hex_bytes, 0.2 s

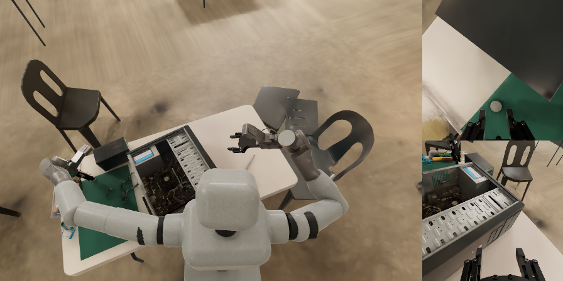R 72 907 550, -82 50 28, 20 -20 96, 50. L -680 1178 509, 11 97 22, 91 0 -42, 31. Camera 1217, -2 85 53, 100 2 0

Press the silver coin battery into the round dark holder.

8008008008008008004958067FC8438008008008F1
